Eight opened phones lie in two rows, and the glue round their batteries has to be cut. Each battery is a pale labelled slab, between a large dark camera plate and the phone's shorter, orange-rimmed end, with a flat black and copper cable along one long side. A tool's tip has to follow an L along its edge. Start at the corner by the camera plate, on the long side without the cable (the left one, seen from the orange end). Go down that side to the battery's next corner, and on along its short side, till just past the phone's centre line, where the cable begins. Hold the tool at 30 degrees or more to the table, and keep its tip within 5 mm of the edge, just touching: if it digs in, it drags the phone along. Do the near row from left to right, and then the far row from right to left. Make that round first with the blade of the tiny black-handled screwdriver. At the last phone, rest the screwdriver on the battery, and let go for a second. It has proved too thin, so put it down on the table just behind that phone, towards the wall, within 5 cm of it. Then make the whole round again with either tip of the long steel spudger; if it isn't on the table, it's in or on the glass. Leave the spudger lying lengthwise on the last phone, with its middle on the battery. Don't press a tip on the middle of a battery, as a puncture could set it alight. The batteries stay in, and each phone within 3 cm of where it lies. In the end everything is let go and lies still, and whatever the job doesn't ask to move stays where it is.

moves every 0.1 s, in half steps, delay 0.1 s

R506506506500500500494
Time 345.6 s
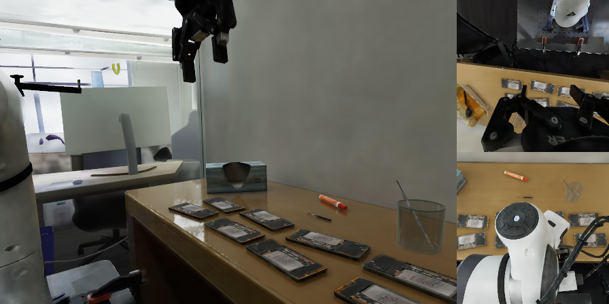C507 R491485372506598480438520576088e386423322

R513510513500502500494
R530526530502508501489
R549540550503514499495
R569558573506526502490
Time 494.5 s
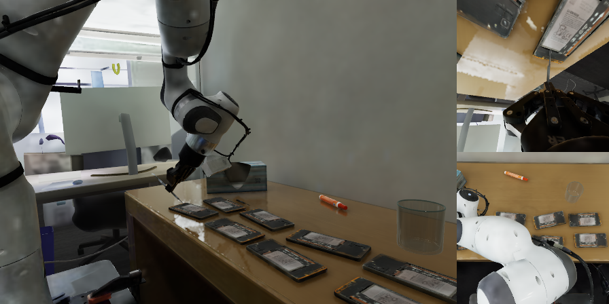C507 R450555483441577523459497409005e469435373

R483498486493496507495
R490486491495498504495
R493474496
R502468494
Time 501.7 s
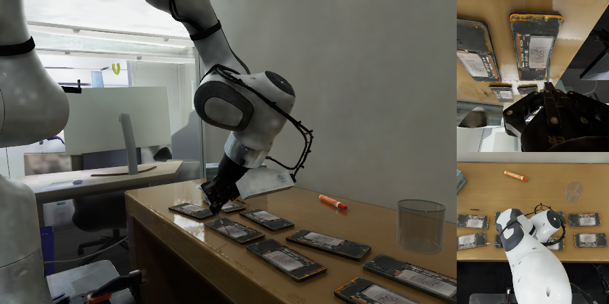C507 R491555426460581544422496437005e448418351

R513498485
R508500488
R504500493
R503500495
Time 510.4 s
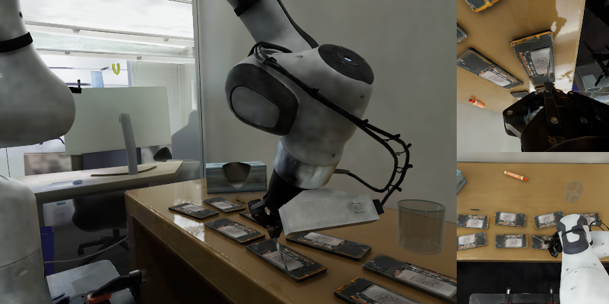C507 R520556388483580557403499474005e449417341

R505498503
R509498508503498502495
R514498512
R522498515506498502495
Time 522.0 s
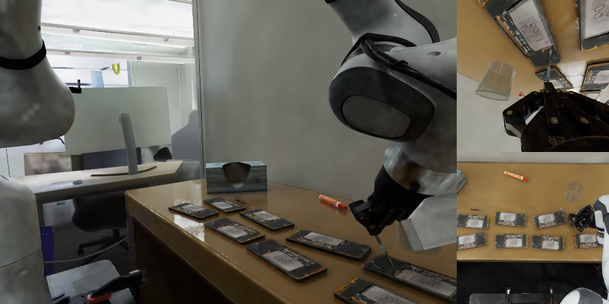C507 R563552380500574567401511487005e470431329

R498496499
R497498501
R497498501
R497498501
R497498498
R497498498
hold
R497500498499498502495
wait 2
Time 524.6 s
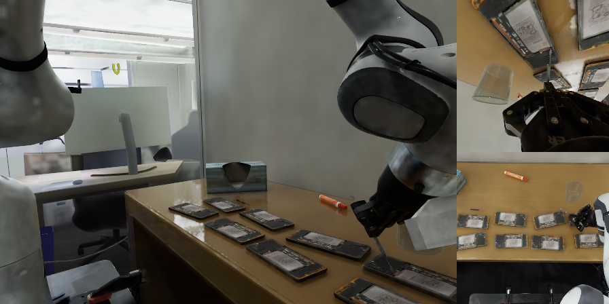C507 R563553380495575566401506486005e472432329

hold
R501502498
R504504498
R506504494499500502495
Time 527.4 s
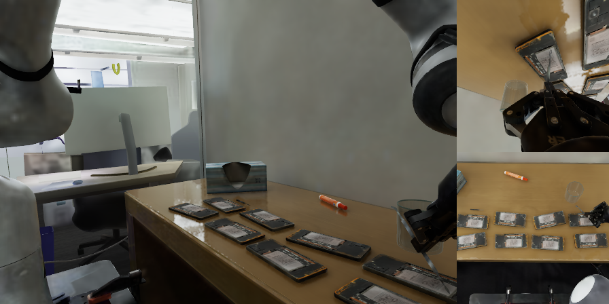C507 R577555368491578562401500485005e480442325

R531502521
R528502519
R526502515
R519488511
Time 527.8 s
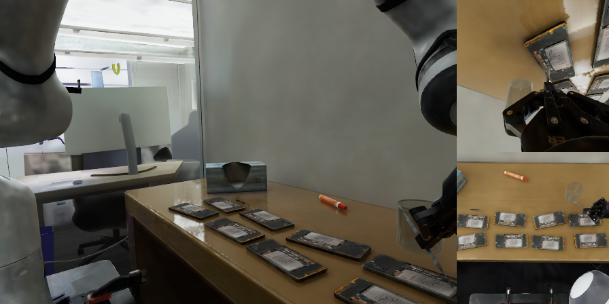C507 R580555371491578562401500485005e482443326

R513476506
R504470508502498501495
R497468512
R480468537499496502495
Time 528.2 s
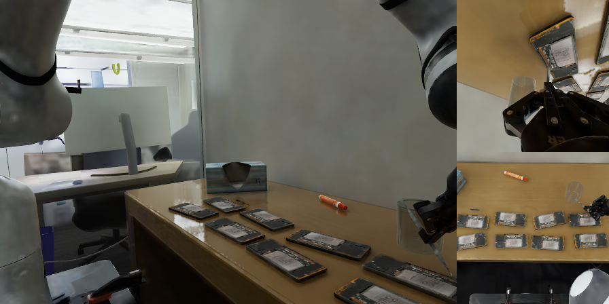C507 R581552372490577563401499485005e483444327

R466468561498494503495
R445468596497492505495
R425472618496490507495
R412480631494488508495
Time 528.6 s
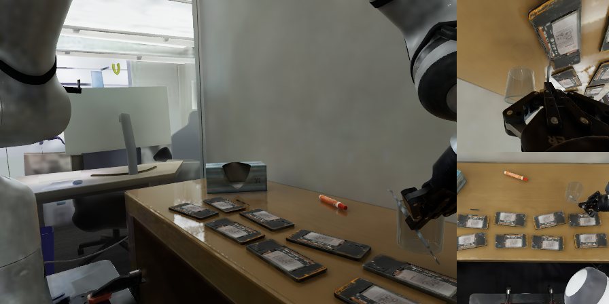C507 R576549387483577562402495480005e482442332

R406488632493490507495
R407498628492490504495
R410508623493492503495
R424518606493494500495
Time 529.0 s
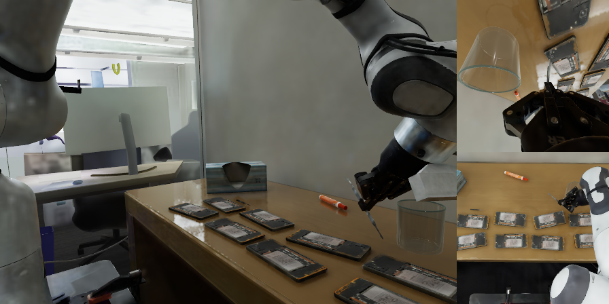C507 R565548406475577559404490473005e481439338

R435524589493496500495
R455526556
R472526531
R486518510498504496495
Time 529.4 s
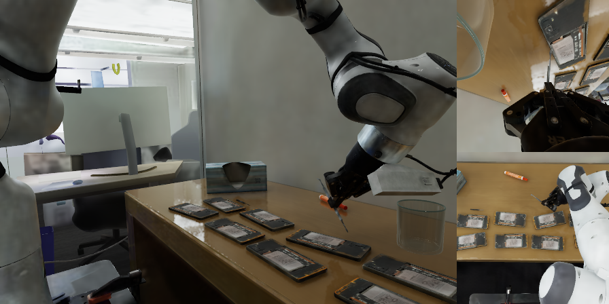C507 R556552418471577556406486469005e480438343

R496512499499504494495
R499506497499504494495
R501506498499504494495
R501506498499504494495
R501506498499504494495
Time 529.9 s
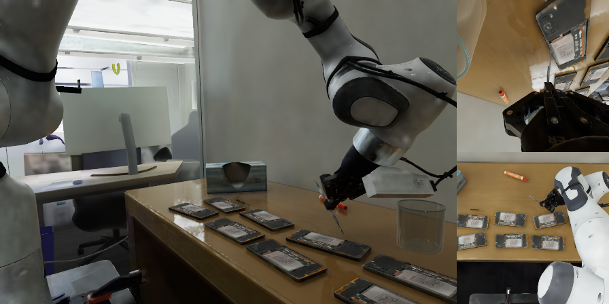C507 R556553418471578556406487470005e480438344

hold
R496500499
R496496499
R497494498
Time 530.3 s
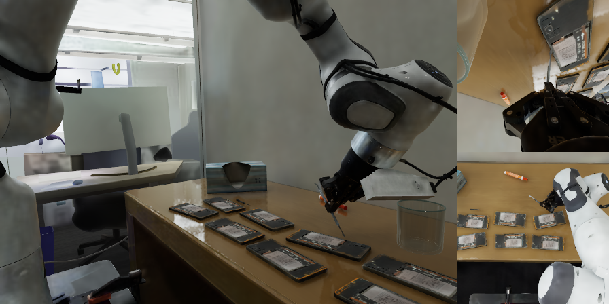C507 R556554418473578556405488471005e480438344

R497492498
R497494498
R498496499
hold
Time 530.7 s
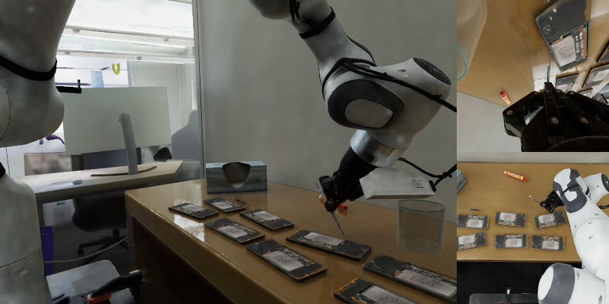C507 R556553418474579556405488471005e480438343

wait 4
R502502501503500499495
hold
R502502501504502498495
hold
hold
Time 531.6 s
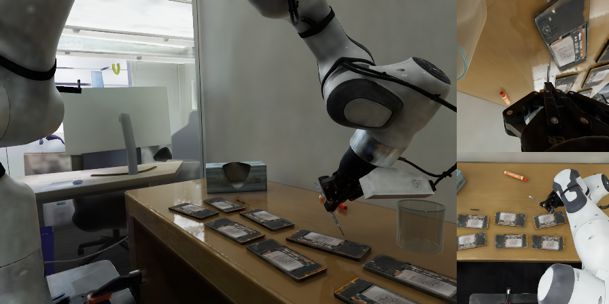C507 R556554418474579556405489472005e479437343

R499500502
R499500502504502498495
hold
hold
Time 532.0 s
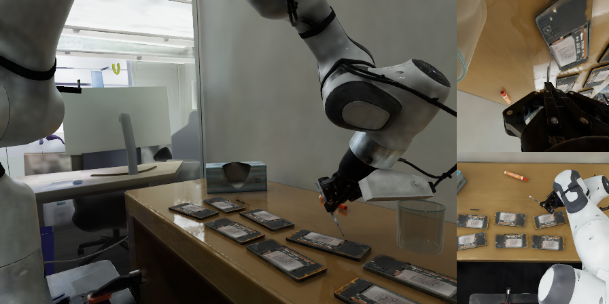C507 R556554418475578558404490472005e479437343

R499500497502502497495
hold
hold
hold
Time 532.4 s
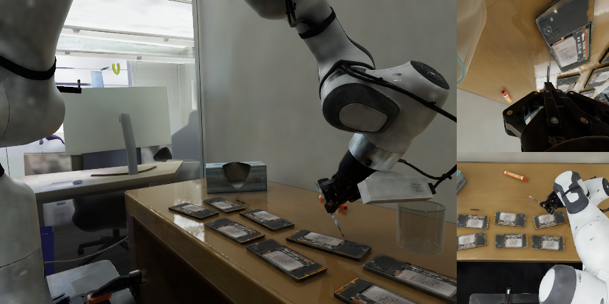C507 R556554418477577559404492473005e479437342

R500500500501502498495
hold
R500502500502502497495
hold
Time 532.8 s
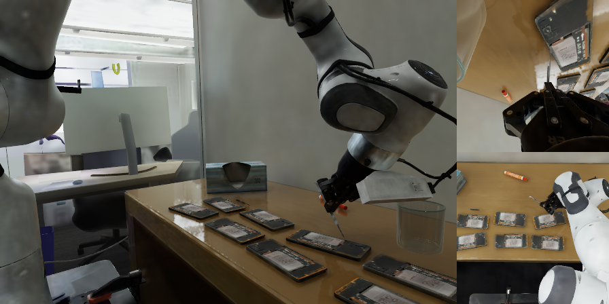C507 R556554418478577559404493474005e479436342

R498502499
R498502499501502498495
hold
R500502500502502497495
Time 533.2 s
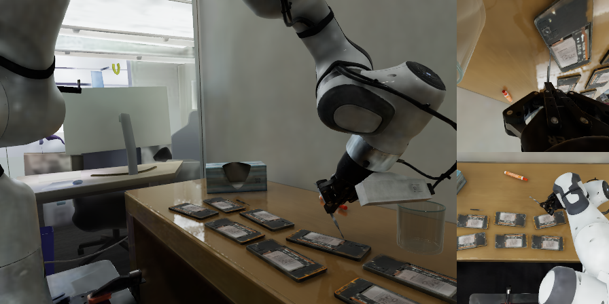C507 R556554418479577560404494474005e478436342

R499500502
R496502502
R491502506
R488502511
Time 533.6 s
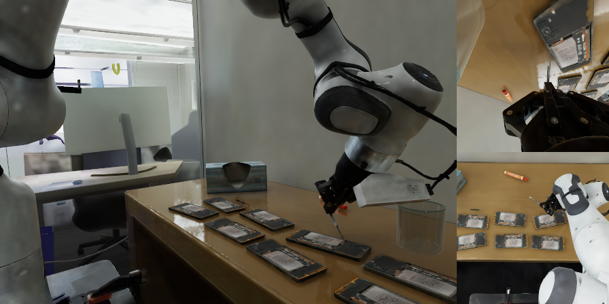C507 R555555418480577561403495475005e478436342

R484500516503500499495
R479498520
R477498520
R474498521502500497495
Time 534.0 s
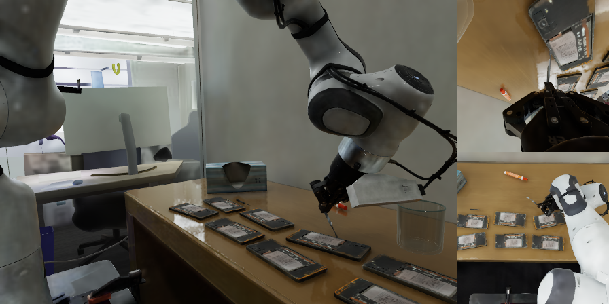C507 R552555421480576562403495475005e477435342

R473498523
R473498523504500498495
R471496521
R473496523
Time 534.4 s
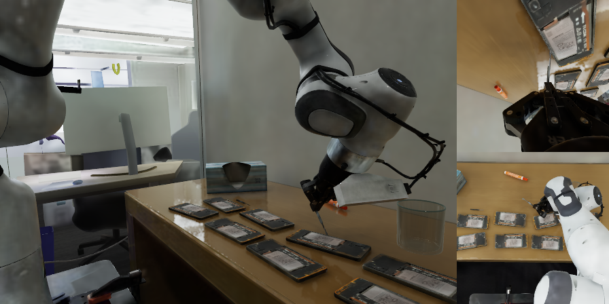C507 R548555425481575563403497475005e475433343

R474496521504500498495
R475496522
R478496519
R482496517
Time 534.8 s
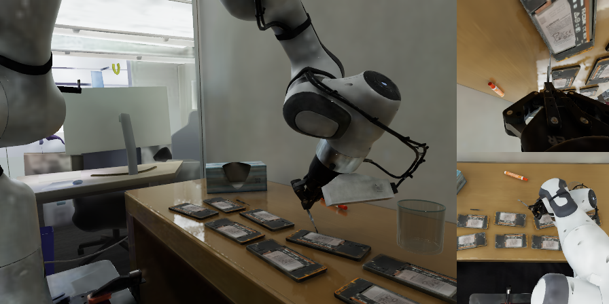C507 R544554428481574564403498475005e474432344

R487496513501502498495
R491496510
R494496508
R496496507
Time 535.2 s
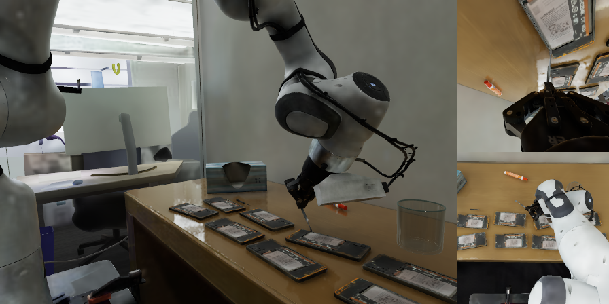C507 R541554429482575564403498475005e473431344

R498496503
R499496502
R496496495
R492496490
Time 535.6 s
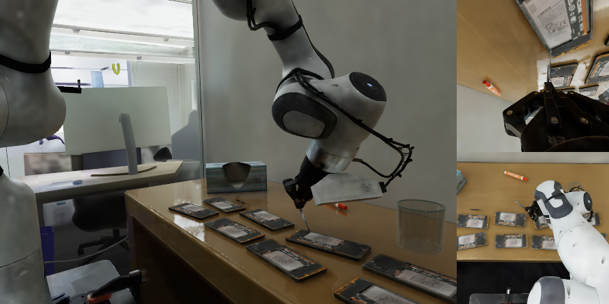C507 R541554429482575564403498475005e472430344

R487496484502500497495
R482494480
R478494478
R477494477
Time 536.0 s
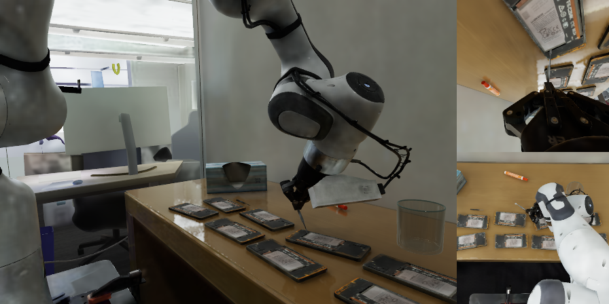C507 R538555426483574565403499476005e470429344

R479494481
R482494483
R488480492
R496468499
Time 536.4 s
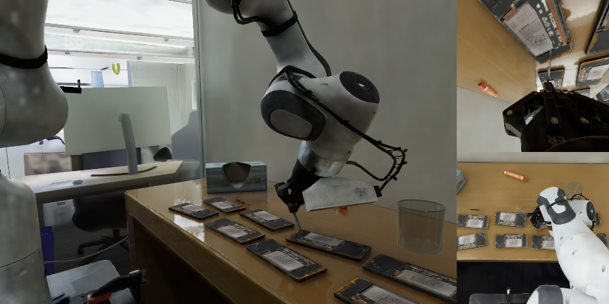C507 R535555423484575565403499476005e467427343

R498460511500496500495
R495456518501494503495
R483458551496482509495
R470460581492472516495
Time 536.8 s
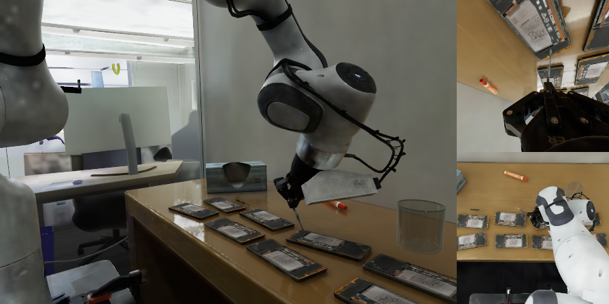C507 R534550425481575563404500472005e465426345

R462472624487462520495
R461484657483456522495
R468510655483456522495
R476534639483460522495
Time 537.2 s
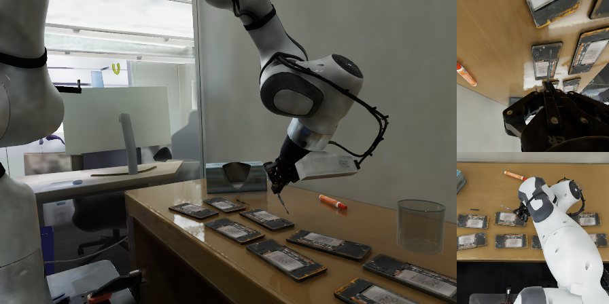C507 R525546443466578552411492454005e468428350

R494550590487470520495
R509556552490480518495
R520546521493488514495
R524530504493494510495
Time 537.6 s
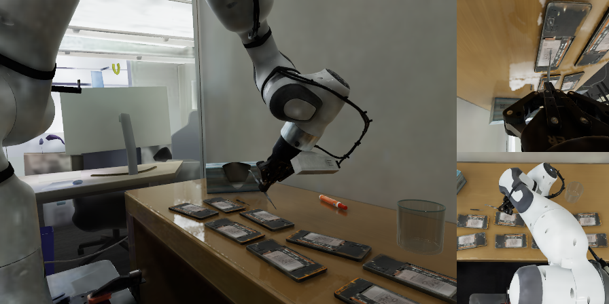C507 R522552455456578544419486444005e476435357

R522516500494498508495
R516508501493498507495
R511506502494498506495
R509506501494498506495
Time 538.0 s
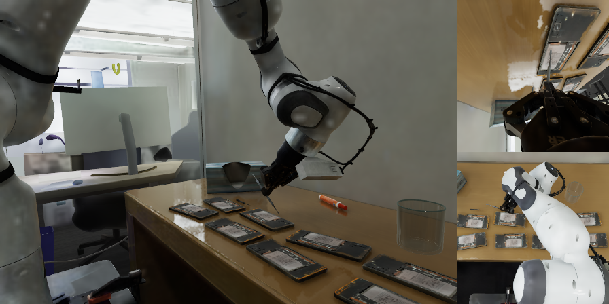C507 R523553454454578543419484443005e479438358

R511506502495498504495
R511506502
R508504503
R503500502
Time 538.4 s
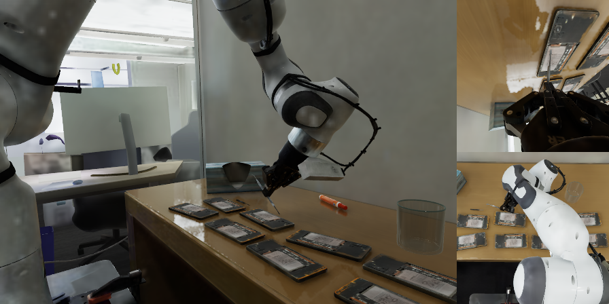C507 R524554455452578541420481443005e480440358

hold
hold
hold
hold
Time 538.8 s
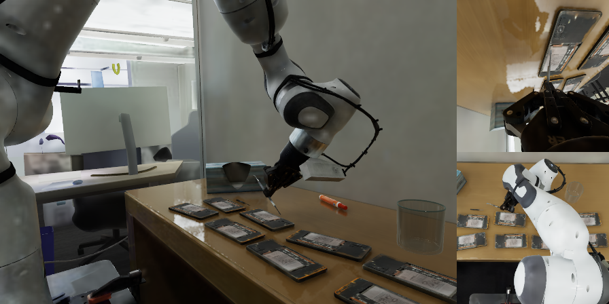C507 R525554455452578541420481443005e480440359

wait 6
R497500498
R497500498501502498495
R497502498
R497502498
R498502499504502498495
R500502500504504498495
R503502502505504496495
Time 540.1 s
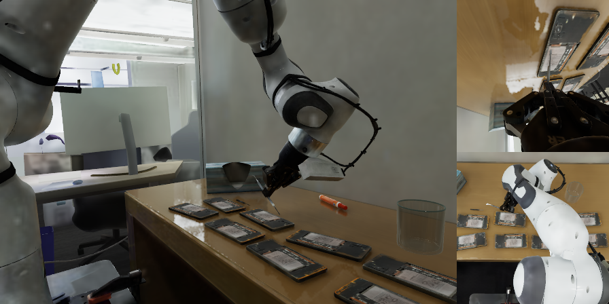C507 R524554454452578541420481443005e480440358

R503502502507504497495
R502500504507502497495
R501500503506502499495
hold
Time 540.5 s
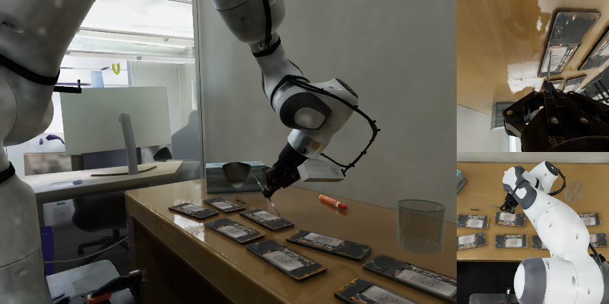C507 R524554455454577544419483444005e480439358

R501500503504502498495
R501502503
hold
R498502499503500499495
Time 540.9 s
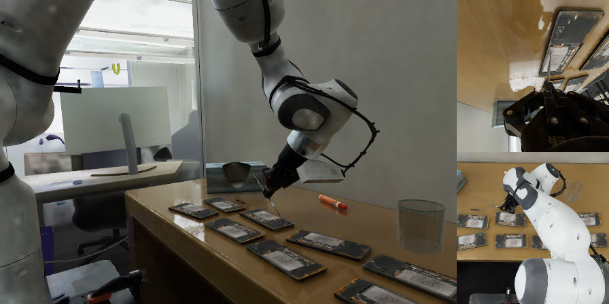C507 R524554455455577545418485445005e479439357

hold
R500500500503502499495
hold
R500502500504502498495
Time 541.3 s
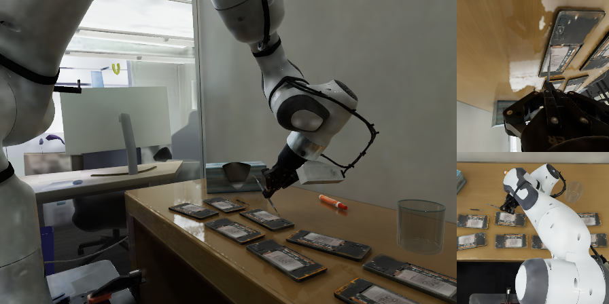C507 R524554455456577547418486445005e479439357

hold
hold
R499502502
R498500506501502498495
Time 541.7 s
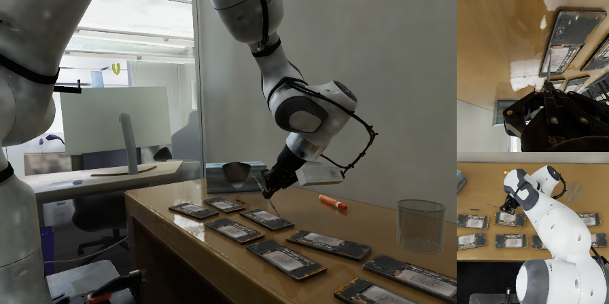C507 R524555455456576547418487445005e479439356

R495500511504502498495
R491500513
R488500518504502498495
R485498522507502497495
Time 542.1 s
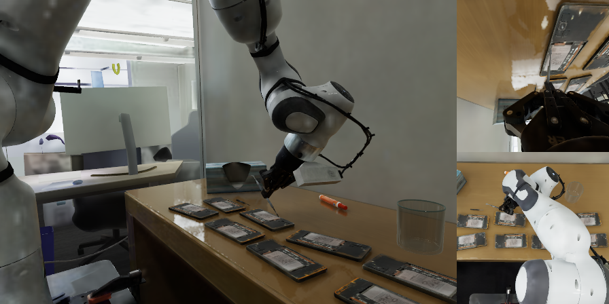C507 R523555457458576549417489446005e479438357

R485498526507502497495
R482498527508500496495
R482498527508500496495
R481498528508502496495
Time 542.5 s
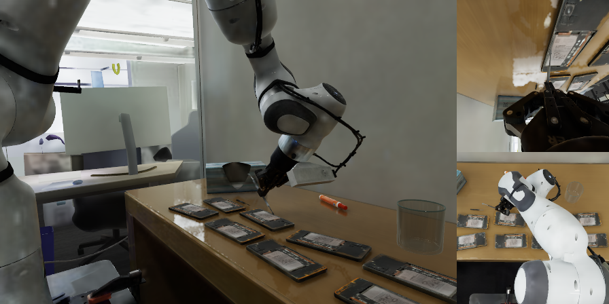C507 R520554462460575553416493446005e478438357

R483496529508502496495
R483496529506502494495
R484496528507502493495
R484496528507502493495
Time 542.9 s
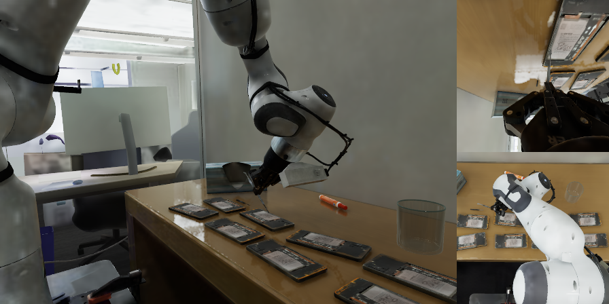C507 R518554466462574556415497447005e478438358

R484498523506502494495
R487498520506502494495
R492498516505502496495
R494498513
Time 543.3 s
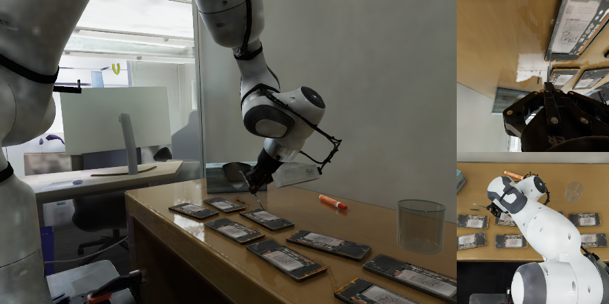C507 R515554469465573559415501448005e477437358

R496498509502502497495
R497496508
R497496505
R493496503
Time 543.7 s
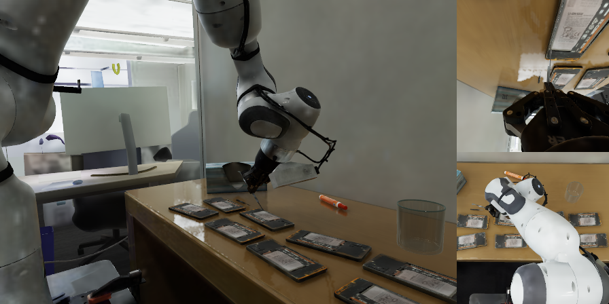C507 R514554470467573559414503449005e477437358

R489496498
R487496494
R481496489
R475496488
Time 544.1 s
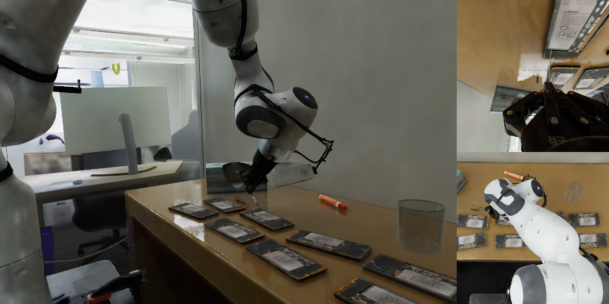C507 R513554469467573560414503449005e476436358

R471496485
R470496484
R473494487
R476494489
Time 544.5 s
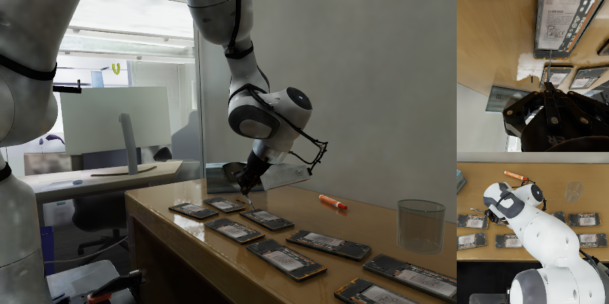C507 R508555467467573560414503449005e474434356

R485482494
R493470500
R494462506502496501495
R489460512501494503495
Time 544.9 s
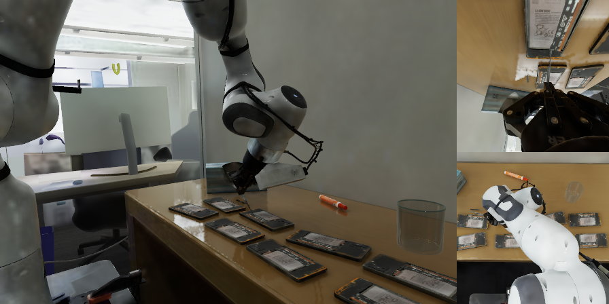C507 R507552465468574559414504449005e472431356

R462458528497482508495
R437458544494472513495
R410464569489458517495
R391470590488450518495
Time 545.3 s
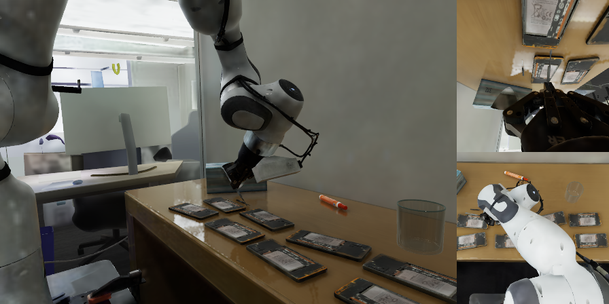C507 R498548469459573554421501439005e470431358

R385484603485446519495
R385502606482446519495
R403522594482450519495
R424536581482456519495
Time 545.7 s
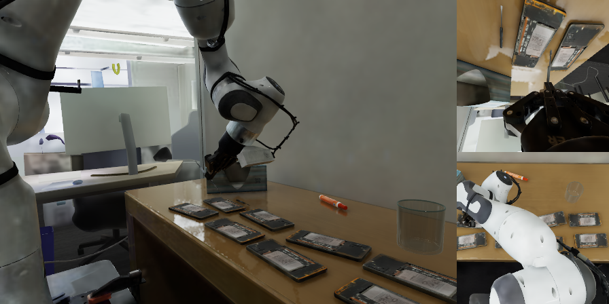C507 R476546484441573533443491418005e472436369

R459544557484468516495
R487546537487478513495
R508536520490488508495
R517526511491494506495
